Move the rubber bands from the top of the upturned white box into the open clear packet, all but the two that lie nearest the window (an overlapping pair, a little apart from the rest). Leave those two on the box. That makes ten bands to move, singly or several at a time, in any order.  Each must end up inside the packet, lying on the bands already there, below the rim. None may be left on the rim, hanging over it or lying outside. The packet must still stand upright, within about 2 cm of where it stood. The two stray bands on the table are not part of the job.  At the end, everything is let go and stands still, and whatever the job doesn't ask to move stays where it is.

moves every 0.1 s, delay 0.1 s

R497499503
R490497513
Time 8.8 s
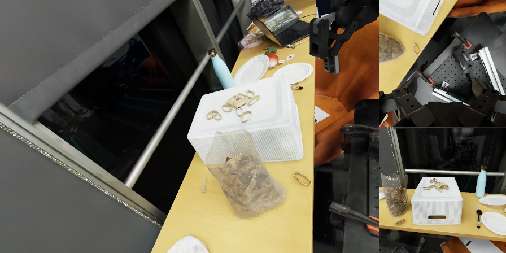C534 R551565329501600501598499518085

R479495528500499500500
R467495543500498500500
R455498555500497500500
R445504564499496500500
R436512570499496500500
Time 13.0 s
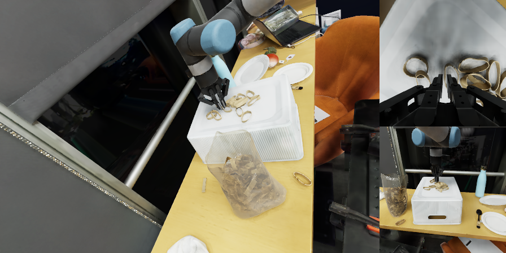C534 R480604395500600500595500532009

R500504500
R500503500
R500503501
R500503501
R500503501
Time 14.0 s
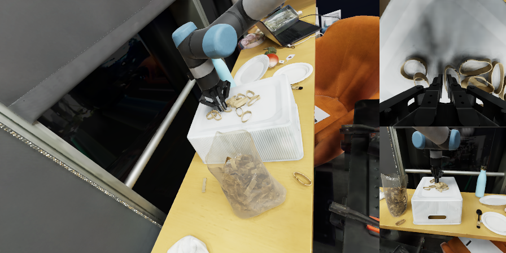C534 R480607395500600500595500532009

R500503500
R500502501500500500491
R500501501500500500491
R500500501500500500491
hold
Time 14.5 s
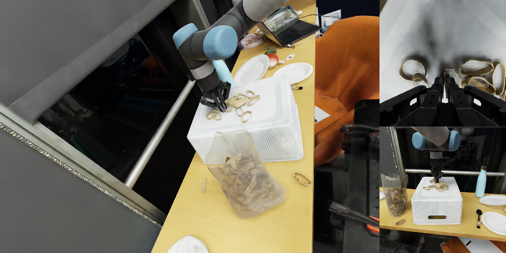C534 R480608395500600499595500532003

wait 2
R500489501
R500478501
R499471492500494500497
R499472485501488501497
R498472474501481501497
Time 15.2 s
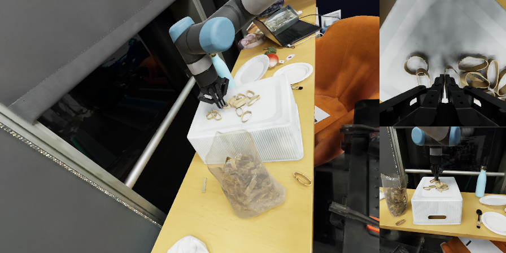C534 R480601392501600499592500538003

R498472469501479501497
R497471464500477500497
R498472463500478500497
R498473463500478500497
R498473463501478501497
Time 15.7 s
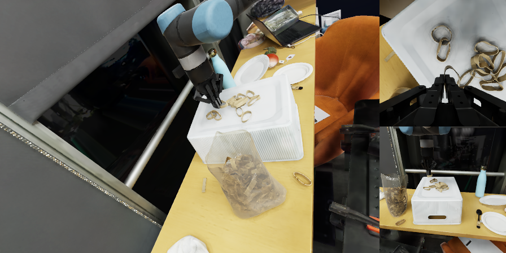C534 R480590378501600499575500567003

R498474463501478501497
R498473462500478500497
R498474462500478500497
R498474462500477500497
R498474462501477501497
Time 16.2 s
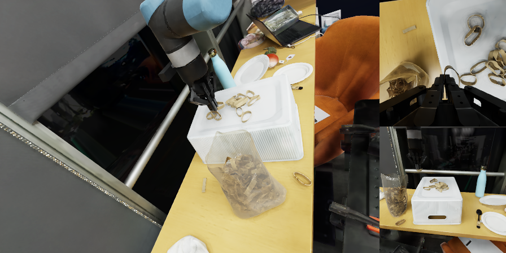C534 R479580362500600500548500588003

R498474462500478500497
R499474462500478500497
R499475462500478500497
R498474462501477501497
R498474462501478501497
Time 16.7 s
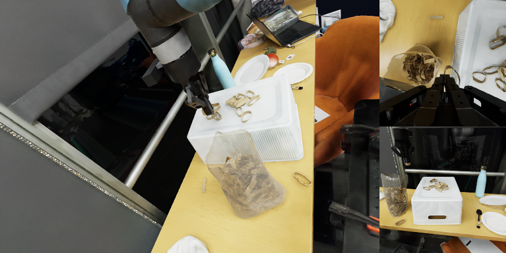C534 R478569345501600500515500599003

R499474462500478501497
R499474462500478501497
R499482475500486501497
R499489488501494501497
R500495499
